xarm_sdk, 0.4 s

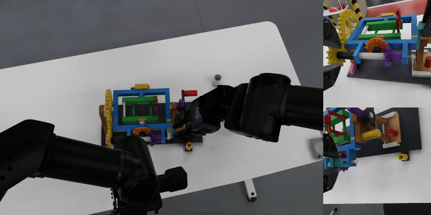R 413 -112 218, 6 50 -86, -98 19 4, 17. L 395 39 192, 68 12 -72, -73 9 -68, 27. Camera 149 -28 1099, 36 -7 -93, -18 -98 0
right.set_servo_cartesian([413.5, -112.1, 217.6, 177.4, 30.3, -102.3])
right.set_gripper_position(153)
left.set_servo_cartesian([394.5, 39.5, 192.1, -136.9, 8.3, -89.0])
left.set_gripper_position(241)

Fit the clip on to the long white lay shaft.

right.set_servo_cartesian([414.6, -102.4, 211.7, 178.6, 29.8, -98.1])
right.set_gripper_position(22)
left.set_servo_cartesian([394.7, 39.6, 192.1, -136.9, 8.4, -89.0])
left.set_gripper_position(252)
